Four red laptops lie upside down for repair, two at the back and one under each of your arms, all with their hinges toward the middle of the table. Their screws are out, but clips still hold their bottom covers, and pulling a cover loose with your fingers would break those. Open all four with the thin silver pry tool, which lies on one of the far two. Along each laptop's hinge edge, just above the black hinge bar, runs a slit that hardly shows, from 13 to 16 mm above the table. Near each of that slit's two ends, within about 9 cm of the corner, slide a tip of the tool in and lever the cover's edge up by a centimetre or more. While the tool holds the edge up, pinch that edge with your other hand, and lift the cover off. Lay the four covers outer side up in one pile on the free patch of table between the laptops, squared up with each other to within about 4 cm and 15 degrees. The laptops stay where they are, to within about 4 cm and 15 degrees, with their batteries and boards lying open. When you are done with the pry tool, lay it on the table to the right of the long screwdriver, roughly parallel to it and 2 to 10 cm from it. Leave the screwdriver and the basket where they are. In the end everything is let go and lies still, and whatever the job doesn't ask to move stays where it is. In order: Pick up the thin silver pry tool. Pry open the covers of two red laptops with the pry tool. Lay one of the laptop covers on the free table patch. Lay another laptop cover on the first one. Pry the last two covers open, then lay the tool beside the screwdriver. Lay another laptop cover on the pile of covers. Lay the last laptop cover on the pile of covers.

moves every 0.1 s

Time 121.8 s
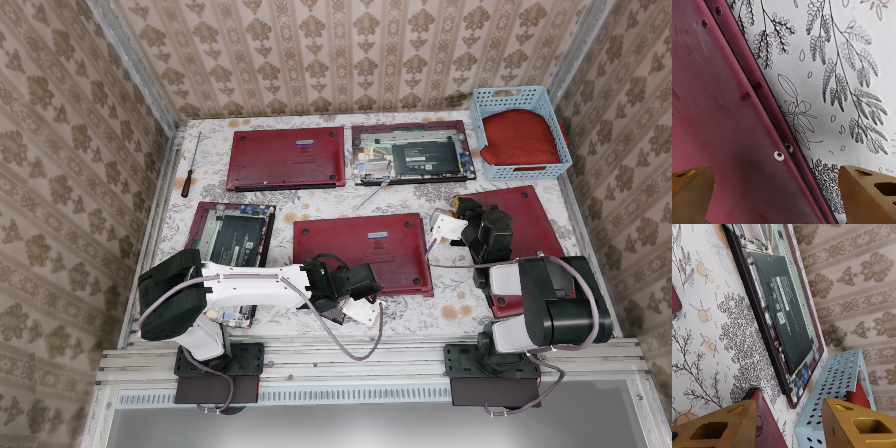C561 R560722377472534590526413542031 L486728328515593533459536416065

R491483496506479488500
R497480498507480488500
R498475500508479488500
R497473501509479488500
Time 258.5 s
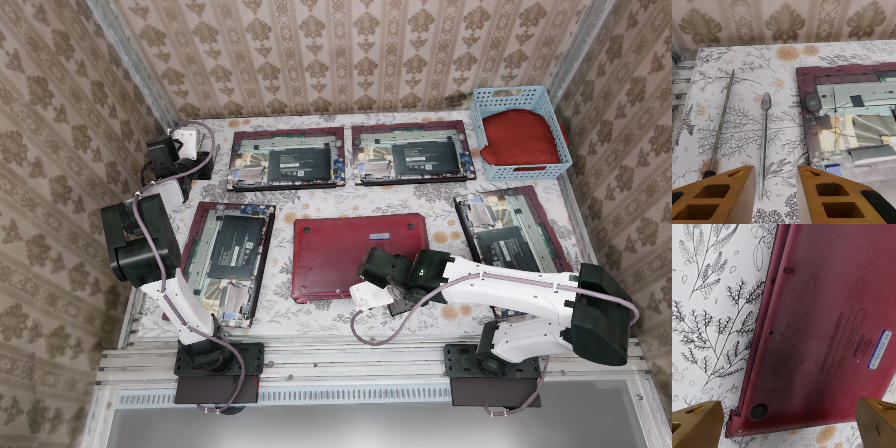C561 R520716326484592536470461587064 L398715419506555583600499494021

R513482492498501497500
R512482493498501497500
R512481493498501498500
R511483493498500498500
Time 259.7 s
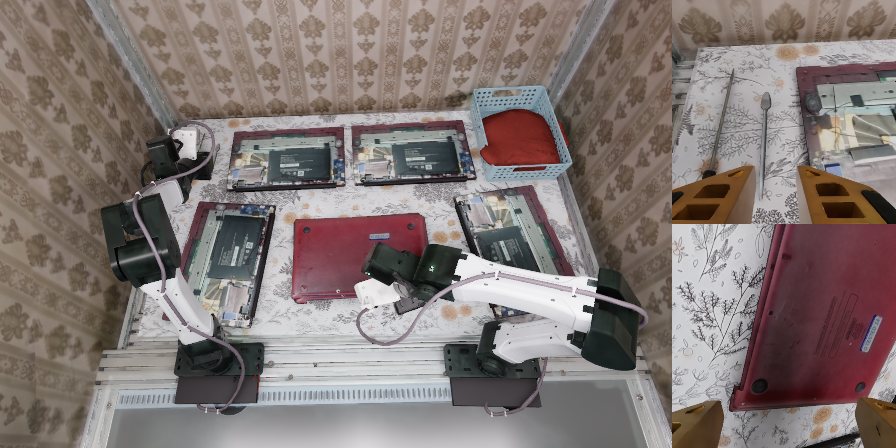C561 R524709325486593535469462587064 L398716419506555583600499494021

R504501497
R501501498
hold
hold
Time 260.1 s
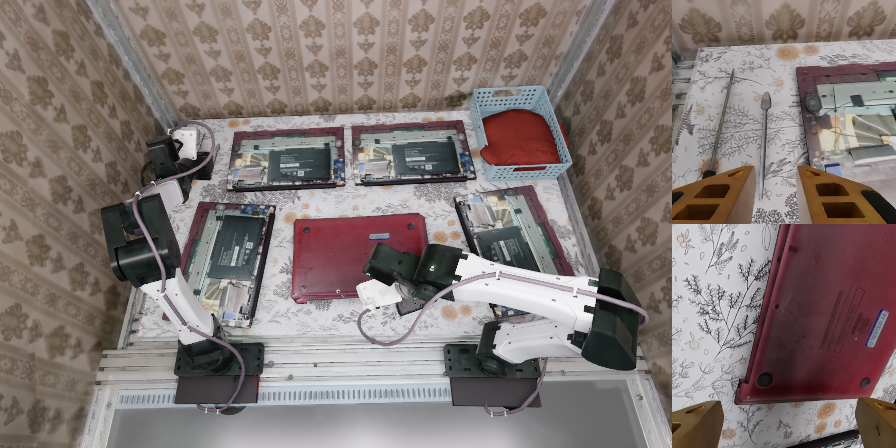C561 R524709324487593534470464588064 L398716419506555583600499494021

hold
hold
hold
hold
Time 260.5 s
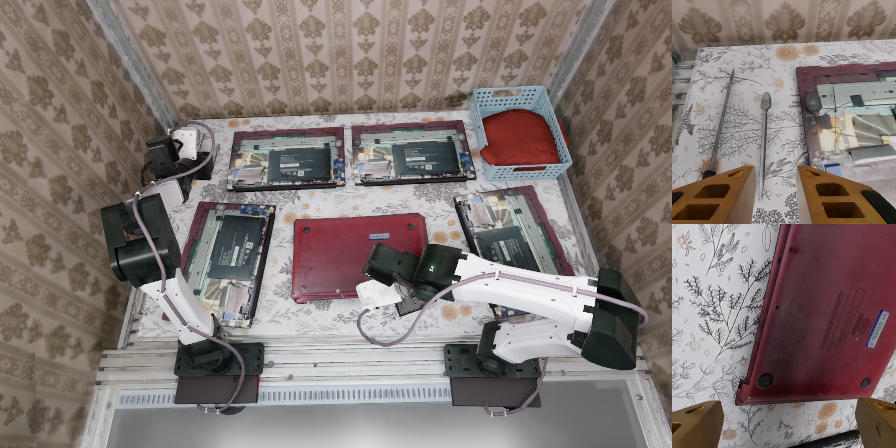C561 R524709324487593534470464588064 L398716419506555583600499494021

hold
hold
hold
hold
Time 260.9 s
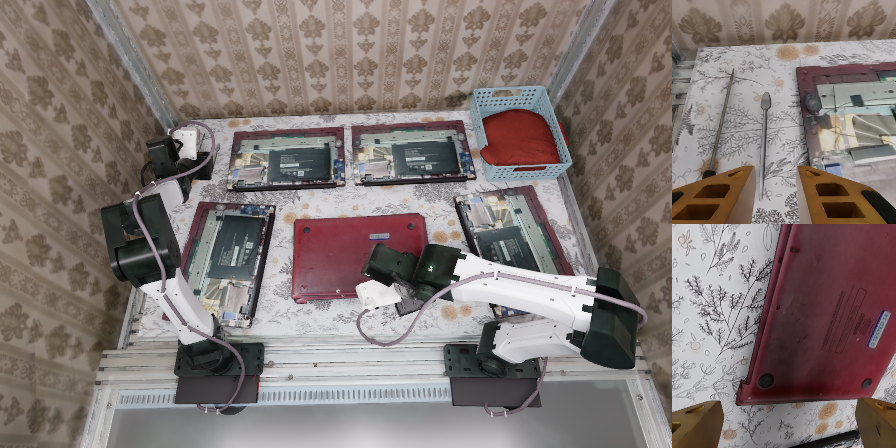C561 R524710324488593534470464588064 L398716419506555583600499494021

hold
hold
hold
hold
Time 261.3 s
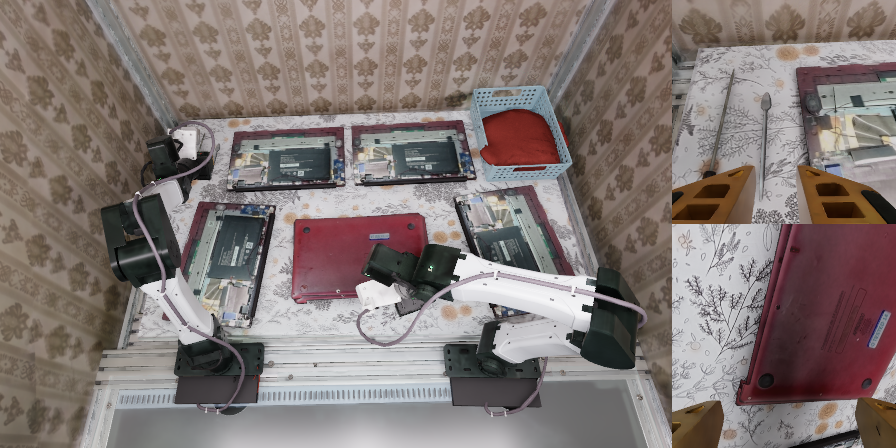C561 R524710324488593534470464588064 L398715419506555583600499494021

hold
hold
hold
hold
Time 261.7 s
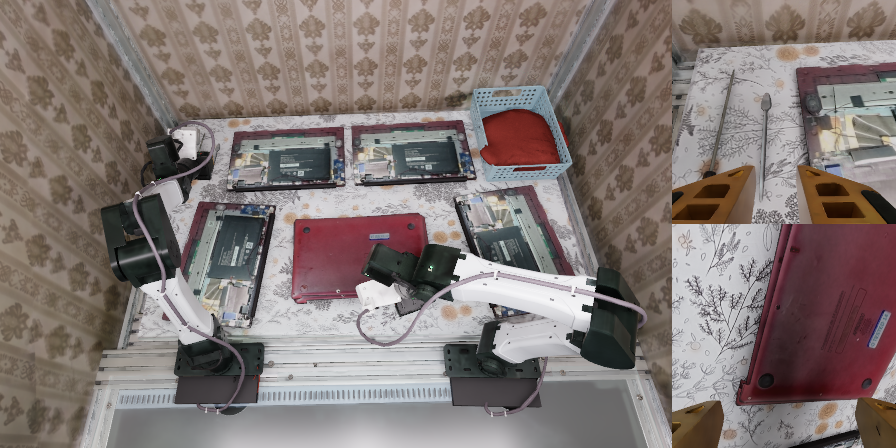C561 R524710324488593534470464588064 L398715419506555583600499494021

done
